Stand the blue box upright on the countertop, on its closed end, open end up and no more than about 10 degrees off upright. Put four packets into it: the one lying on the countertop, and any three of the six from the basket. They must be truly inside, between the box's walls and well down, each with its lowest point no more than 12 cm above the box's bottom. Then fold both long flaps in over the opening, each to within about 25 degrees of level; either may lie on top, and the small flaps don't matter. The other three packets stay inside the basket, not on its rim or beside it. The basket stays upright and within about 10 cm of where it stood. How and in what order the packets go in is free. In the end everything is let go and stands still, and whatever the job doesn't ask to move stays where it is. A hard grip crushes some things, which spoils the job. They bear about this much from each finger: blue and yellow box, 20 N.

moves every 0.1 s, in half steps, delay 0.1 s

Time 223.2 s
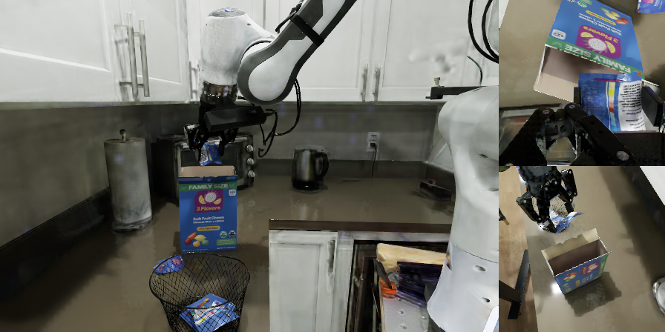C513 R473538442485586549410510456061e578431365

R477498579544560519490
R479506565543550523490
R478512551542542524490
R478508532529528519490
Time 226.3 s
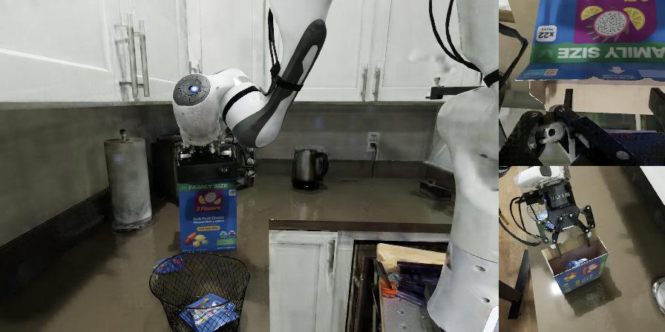C513 R471553454496566575400505491078e556439364

R503502503
hold
hold
hold
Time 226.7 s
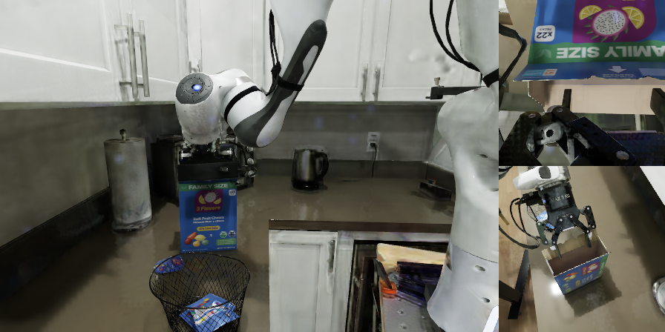C513 R471553455496567575400503491078e556439365

R502502496
R503502497
R503502497
R503502497
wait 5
R497466492497492497500
R496434485494484493500
R494416463490464478500
R497408440485448465500
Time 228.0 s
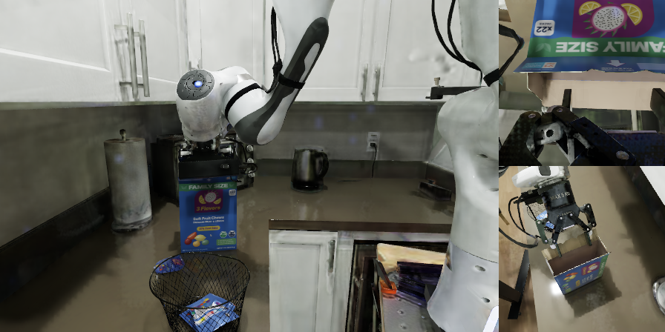C513 R469549454493567574401506485078e560437365

R506442411485442450500
R509478393489440441500
R510522385495440435500
R510554387502442429500
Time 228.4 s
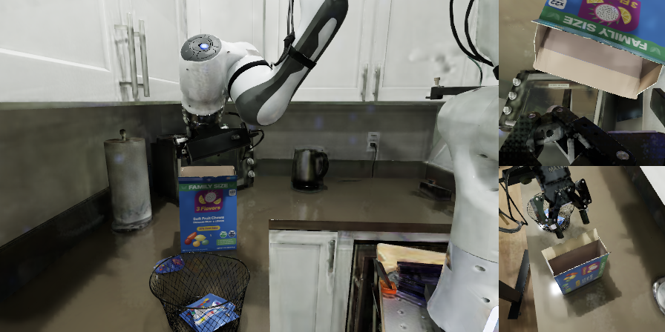C513 R468542442488573568415527456078e568433363

R506574400507444427500
R501584416510446426500
R490590441513448425510
R481594459513448425510
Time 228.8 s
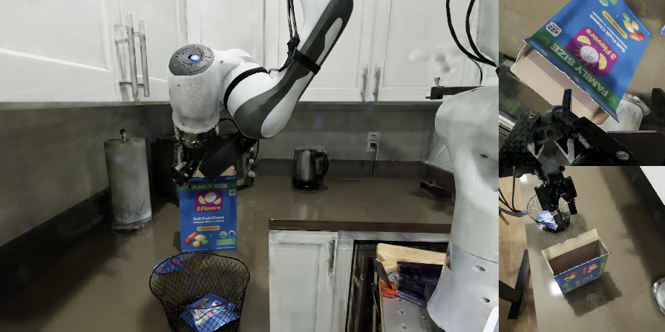C513 R468553427493573568445554436079e564435361

R469592482514448423509
R456588496515450424500
R445586511514450423500
R437586519514452423500
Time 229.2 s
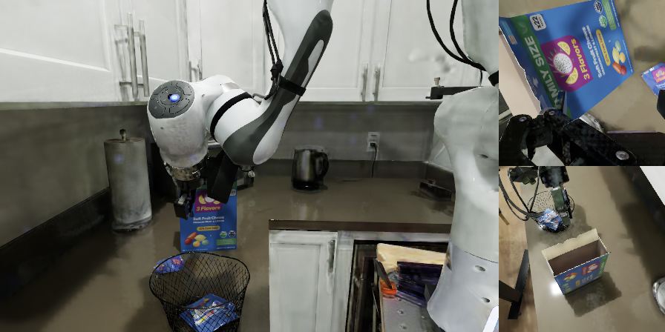C513 R465566424499570571486571430088e552441359

R431586529508454421500
R426588536504456419500
R422592538494462417500
R421596538484468417500
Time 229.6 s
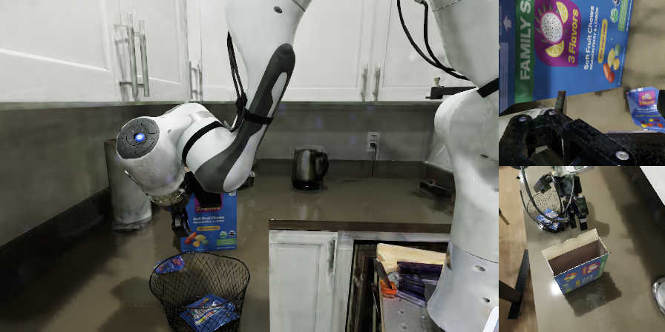C513 R457577427507566574530570435088e538452359

R427600527466480422500
R435602515453490427500
R445598500437500438500
R455596489428510445500
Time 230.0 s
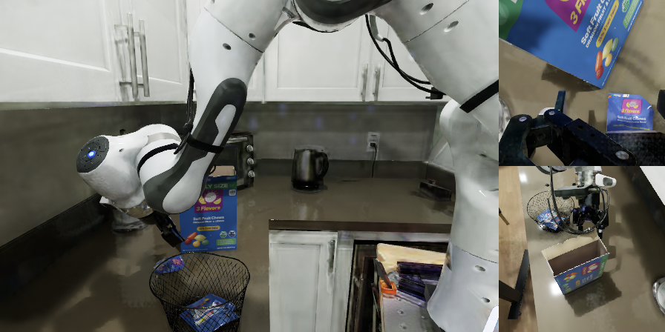C513 R450589430526573563556542429088e527468366

R460588483426516459500
R461580479428520469500
R467564479447514482500
R474548480465508489500
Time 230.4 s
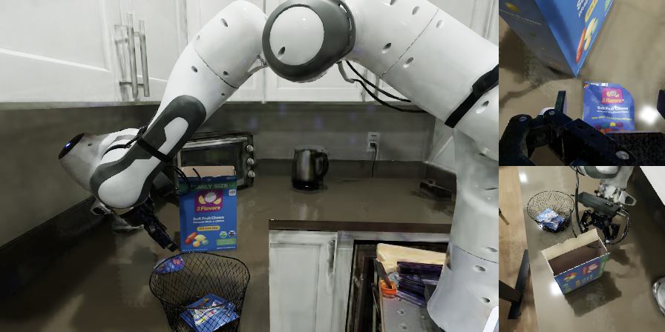C513 R447597430544582537553509416088e521483375

R481534479478504495500
R487522475485502496500
R491514475486500496500
R497510477488500497500
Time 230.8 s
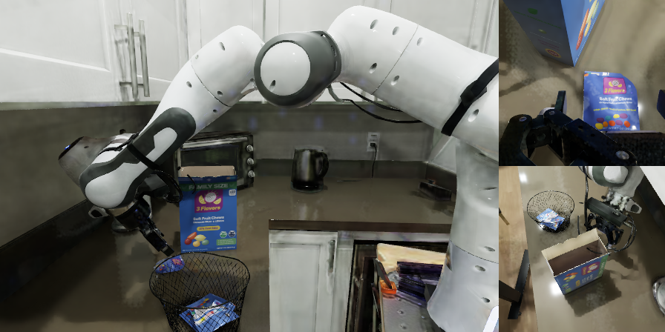C513 R445600429546583532553504415088e519492378

R497508486490500498500
R499506493
hold
hold
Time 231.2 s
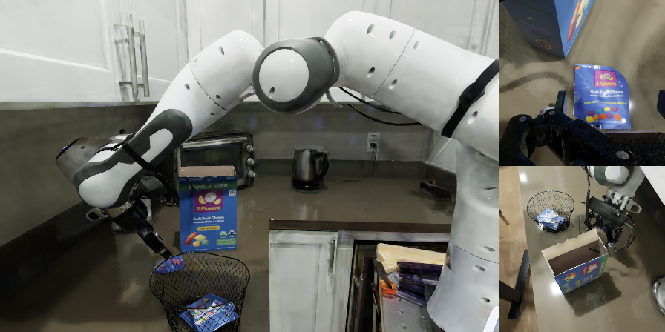C513 R444602427547584529553499415088e518494378

hold
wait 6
R504512502
R507526505
R509540508
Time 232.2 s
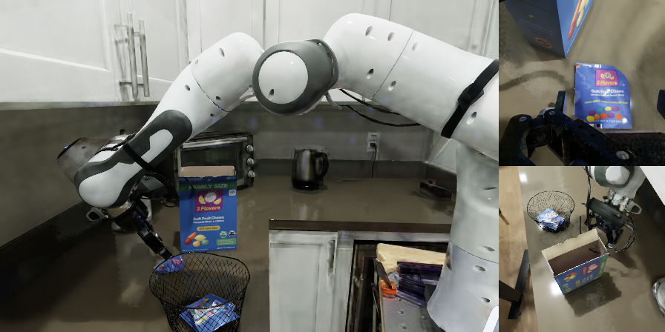C513 R445602427547584528553499415088e518495378

R510550511
R507550514
R503546514
R498538514
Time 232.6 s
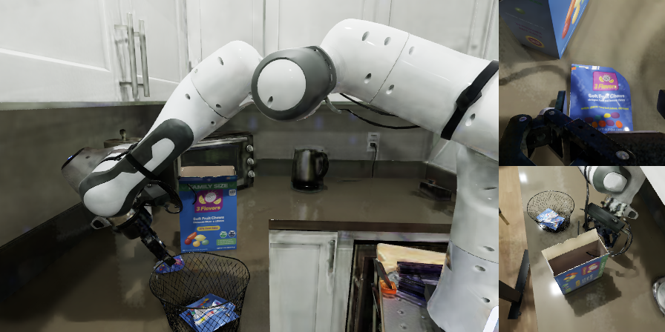C513 R447608428548583527552497415088e518497379

R496532514505500504500
R494526513505500504500
R492522514505500504500
R492516514505500504500
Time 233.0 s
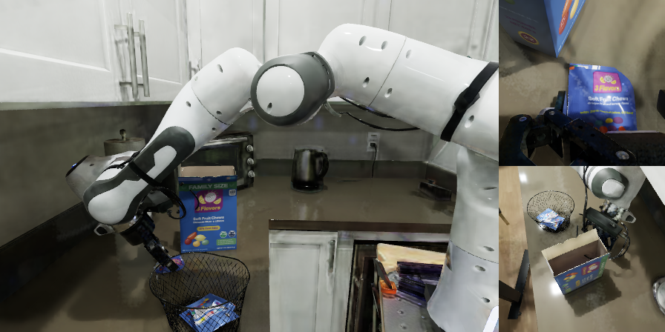C513 R448612428549583527552496415088e518499380

R489514515506500507500
R489510515506500507500
R490510513507500505500
R493508512505500504500
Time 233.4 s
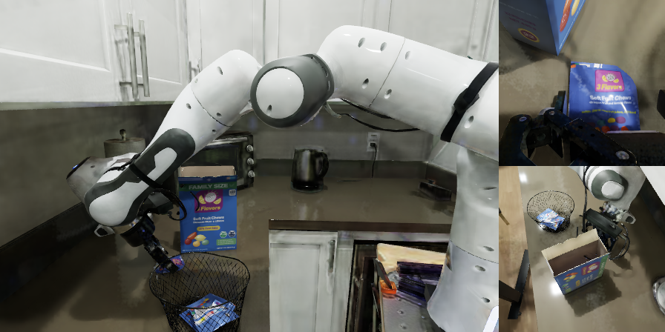C513 R448612428548584527553497415088e518499380

R493508512505500504500
R495508511506500502500
R497504507
R498502504
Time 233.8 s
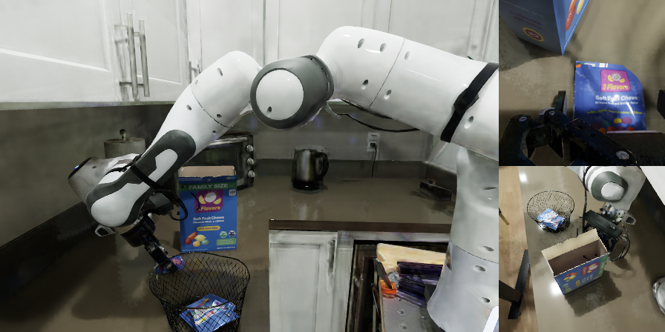C513 R447613430547584527553498415088e518500380

hold
R496498498
R498498499
hold
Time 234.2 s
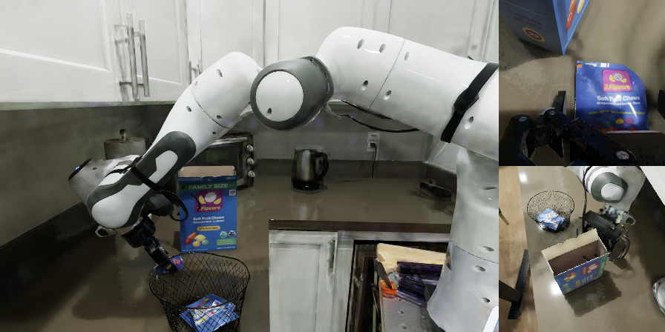C513 R447614429547584528552499415088e518500380

hold
hold
hold
hold
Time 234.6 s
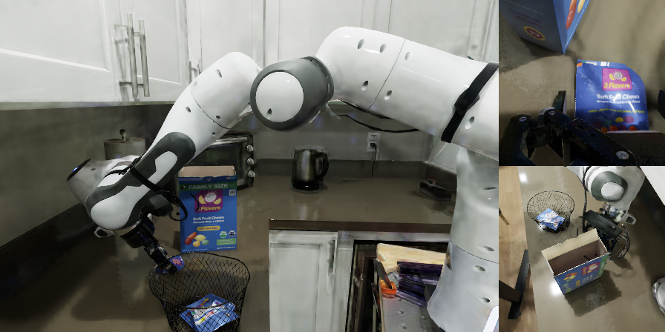C513 R447614430547584529553500415088e518500379

hold
hold
R500498500500500500460
R500498500500500500460
R500498500500502500460
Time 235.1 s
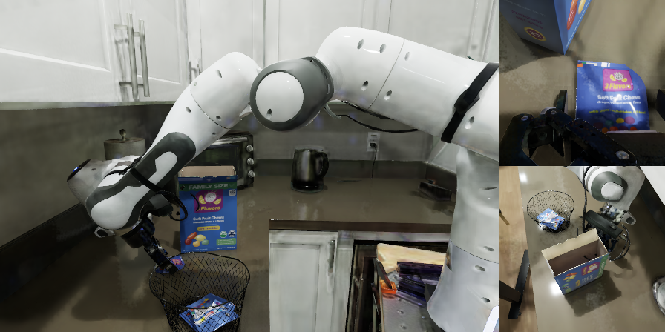C513 R447613430547584529553500415076e518500379

R502500496498502499460
R506506496498502499460
R506506496498502499460
R506506496498502499460
